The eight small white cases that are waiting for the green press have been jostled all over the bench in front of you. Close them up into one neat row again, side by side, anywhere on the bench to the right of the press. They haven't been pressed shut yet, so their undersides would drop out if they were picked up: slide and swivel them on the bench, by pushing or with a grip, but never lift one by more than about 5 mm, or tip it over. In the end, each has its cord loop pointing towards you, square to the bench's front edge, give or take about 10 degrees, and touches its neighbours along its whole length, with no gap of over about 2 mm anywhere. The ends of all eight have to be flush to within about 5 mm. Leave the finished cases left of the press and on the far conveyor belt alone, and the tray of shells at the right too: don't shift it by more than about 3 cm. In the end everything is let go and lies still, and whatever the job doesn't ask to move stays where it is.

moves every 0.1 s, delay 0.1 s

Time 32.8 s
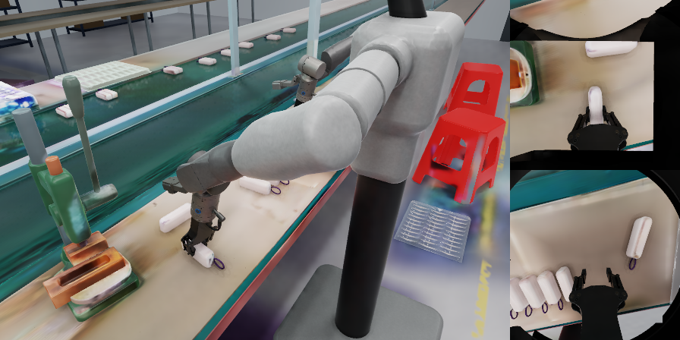C531 R534644559482597517569500573051e616557580 L462653413479596520570500572028e520545351

R505498529499506500500 L509500519500500499500
R505498528499505500500 L509500518
R505498527499505499500 L509500517500500500500
R504498525499505500500 L509500517501499500500
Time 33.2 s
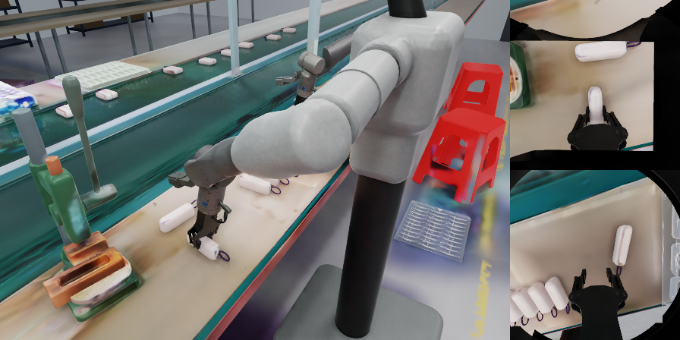C531 R537644571485597517574500567051e621555580 L465653419478596519569501573028e517546352

R503498524500505500500 L510500518
R504499524500504500500 L510500518500500499500
R503498522499504500500 L510500520500499499500
R503498521499504500500 L511499523
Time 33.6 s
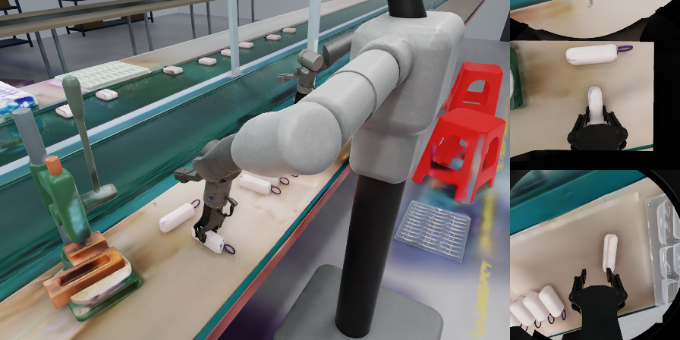C531 R539644580487598517578500563051e623554580 L468653425478596519567501575028e515547354

R502498518500503501500 L513499526501499500500
R502498516500503500500e505504499 L514500528
R502498513e503505499 L516500532501499499500
R502500509499502500500 L518500534500498499500
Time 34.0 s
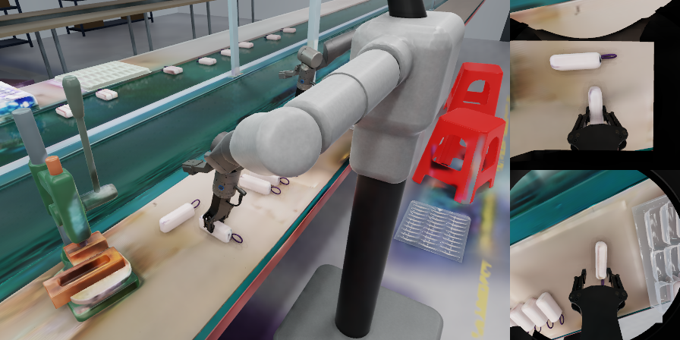C531 R540644588488598517580500559051e624554580 L472653434477596518564501577028e510550357

R501500504 L512499524
R500500503 L513499525501500500500
R500500504 L514499529501497500500
R501500504 L516499529
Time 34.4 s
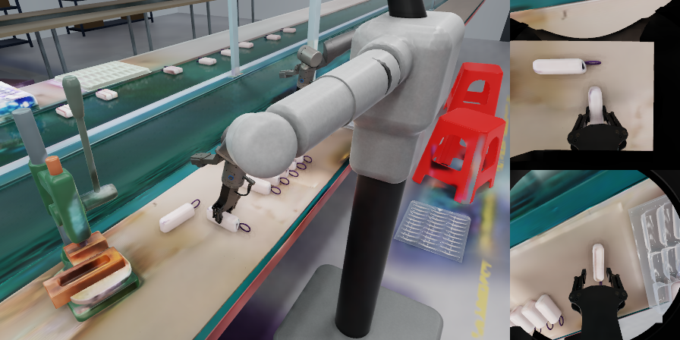C531 R540644590488598517581500558051e625555580 L477653444476596517561501579028e503554363

R501499504500501501500 L514499528500499500500e487517518
R500499503 L515500532500498500500e485521523
R500499503500501500500 L517500532501499499500
R500500503 L514500527501499500500
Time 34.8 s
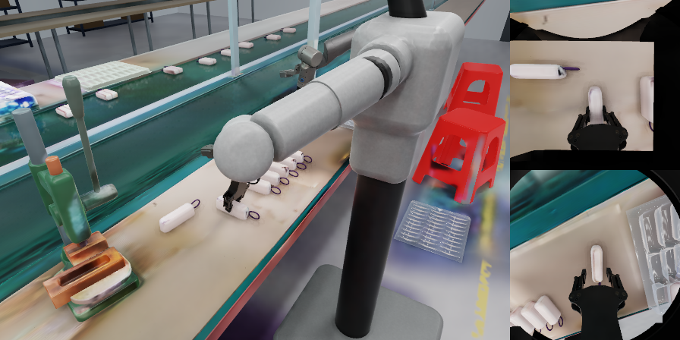C531 R541644591488598517582500557051e625554580 L482653456476596517559501581028e497560372

L511500525501498500500
R499499501 L511500522
L508499518
L507499514500499500500
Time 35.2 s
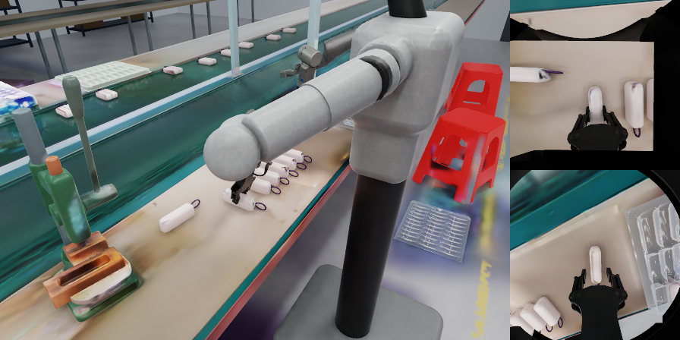C531 R541644592488598517582500557051e625554580 L486653465476596517557500582028e493565379

R499499500 L505500511
L505500510
L504500508
R500500501e502505499 L505500508500499499500
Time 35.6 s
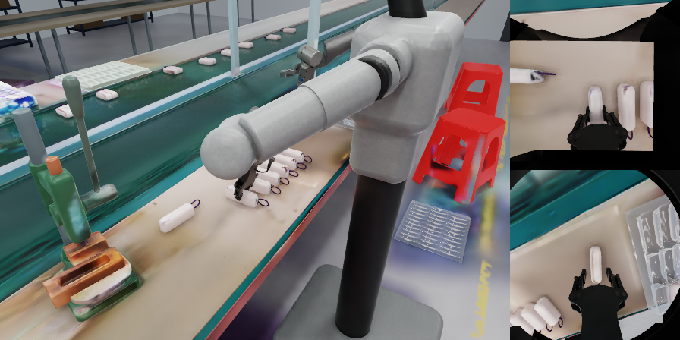C531 R541644592488598517582500557051e625555580 L488653469475596516556500583028e491567384

Re502506499 L504500508
R502501501500501500500 L504500509e495497510
L503500506e495495508
L502499503
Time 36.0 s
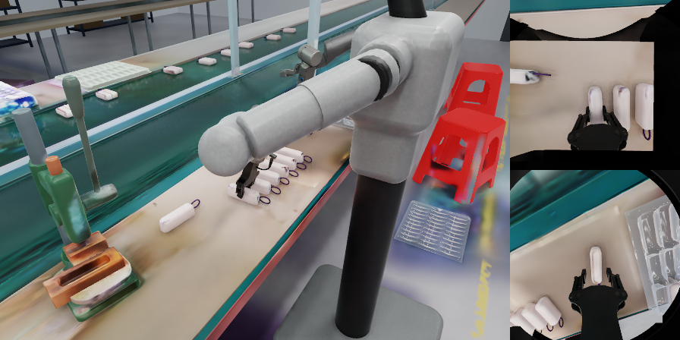C531 R540644592488598517582500557051e626556580 L489653471476596516554500584028e490567387

L502499501
L502500501
L502500501
L502500501
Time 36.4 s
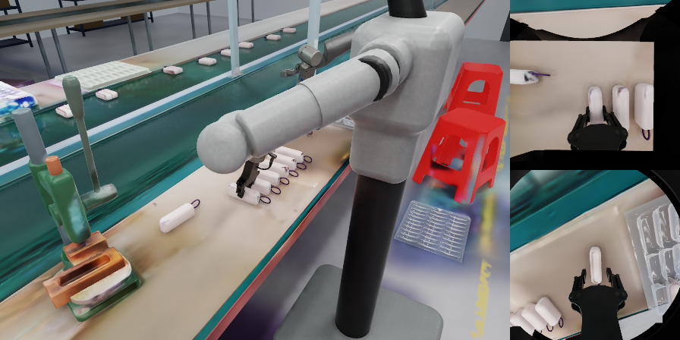C531 R541644592488598517582500557051e626556580 L489653472476596516554500584028e490566387

hold
hold
R500512500
R500523499 L502500500
R501526497499501499490 L501500500500500500514
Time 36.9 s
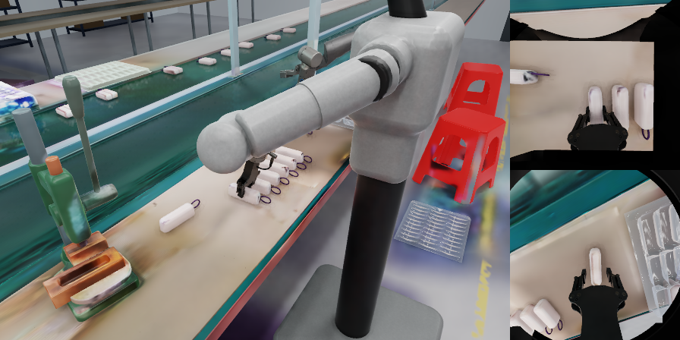C531 R540646593487598518582500557051e626557579 L490653472476596516555500584028e490566387

R501522498499501499490 L500500500500500500512
R500512499499500500474 L500484500500500500508
R501505499499500500479 L500469499
R500502500500500500488 L496475501
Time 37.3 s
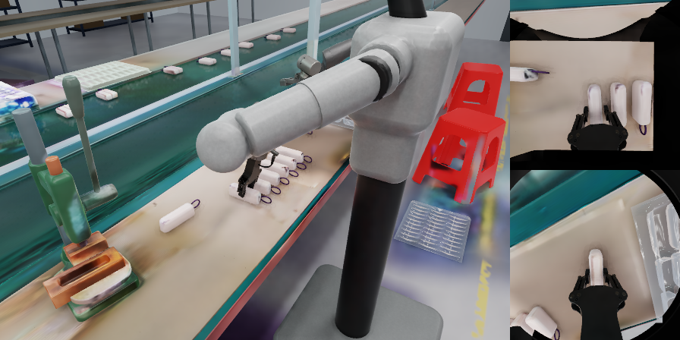C531 R540653592488598517583500556031e624559579 L491650471477596515555500584039e489565387

R499501491500498500494e502507498 L493487499501504501500
R498501481500496500494e502508498 L491492495499508500500e500484492
R496501468499493500494 L485494493499511499513e501483489
R496501463499492500504 L481497490498514499513
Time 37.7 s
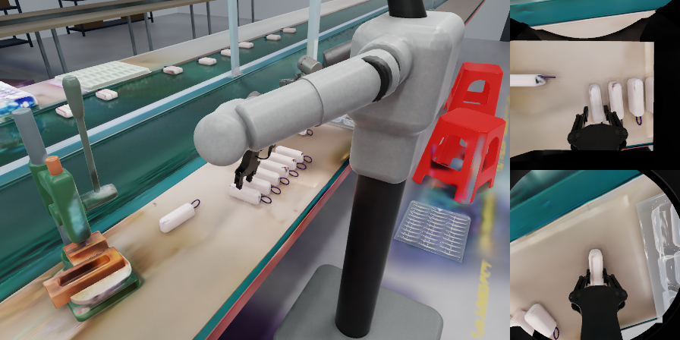C531 R540653588487598517580500559028e624561579 L489644471479596518563499578042e490560384

R497501472500494500500 L484499490498510500507
R497501473500494500500 L484500491498511499500
R496501467500492500500 L482500490498515498500
R497501474499494500500 L484500491498509500500
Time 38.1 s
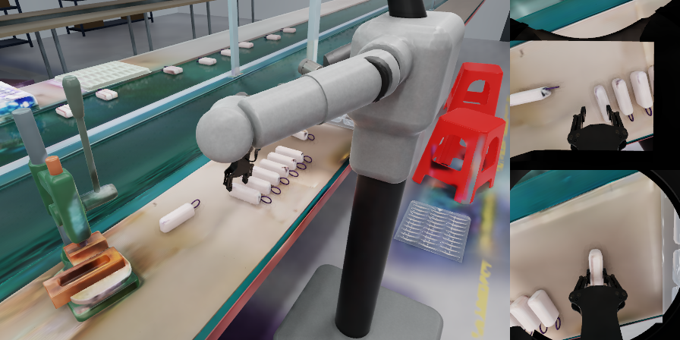C531 R539653576486598516574500567028e623562579 L484644468485597519577499563051e491557380

R498501474499494499500 L484499491498510500500
R497501469500493499500 L482499490498516499500
R495501463499492500500 L477499487497516499500
R497501465500492500500 L478499488497517499500
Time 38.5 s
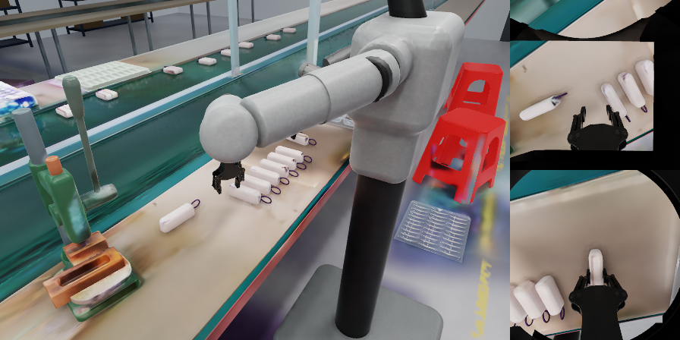C531 R537653564485598514568500574028e620564578 L478644464491598519589500545051e492555378

R497501468500493500500 L478499488497517499500
R497501469499493500500 L479499487496516499500
R498501474499494500500 L479499487496517499500e495482505
R499501477500495500500 L480499488496518499500e494477508
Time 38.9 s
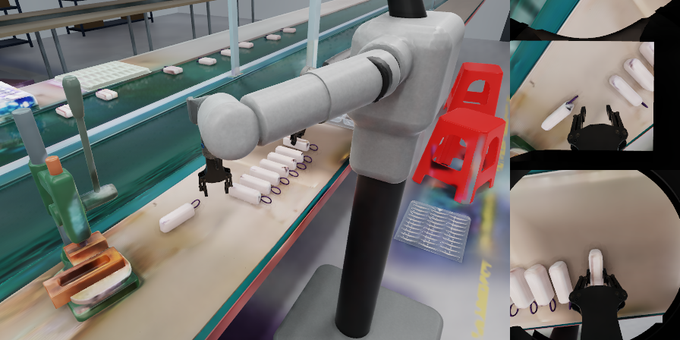C531 R536653552483598512560500580028e617566578 L470644459498599516598499519051e492553378

R499501483500497500500 L477498488497517501500
R499501487499497500500 L478498489497517501500
R500501491 L479499488496518501500
R500501491500498499500 L479499488496518501500
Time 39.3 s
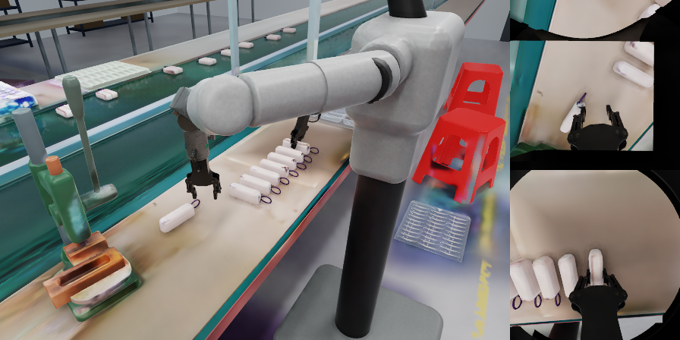C531 R535653546482598511556501583028e614567578 L462644455502599511600499491051e490546381

R500501493 L479499488497517501500
R500501494e494494502 L478499488497517502500
R501501496e495492503 L478499488497518502500
R501501497 L481499490497516501500
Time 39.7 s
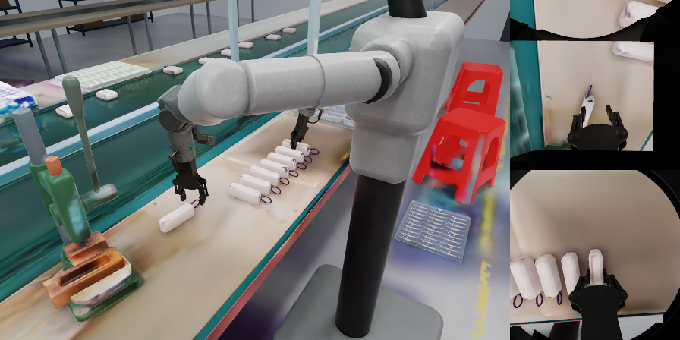C531 R535653544483598512556500583028e613567578 L455644451503600507594500467051e488542384

R501501497 L487499493498509501500
R501501497 L489499494499508502500
R501501497 L489499494499509501500
R501501498 L490499495498508501500
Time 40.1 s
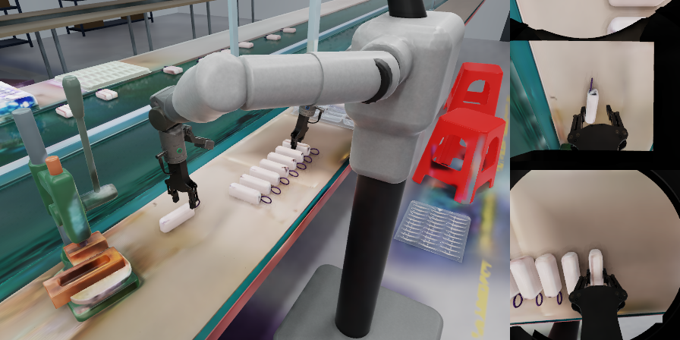C531 R535653544483598512555500583028e612566578 L450644447502600503585500448051e488541386

R501501498e497493502 L490500496499507501500
Re496492502 L493500497499505501500
L493500495499504501500
L493499496499506501500
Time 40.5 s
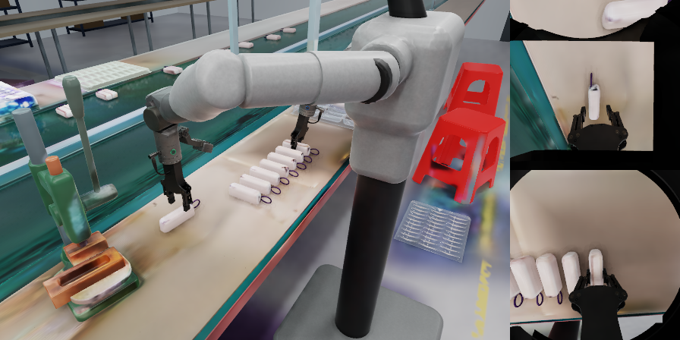C531 R535653544483598512555500583028e611564578 L447644446501600501580499440051e487540387

L492499496499506501500
L495499498500503501500
L497499499
L498499499
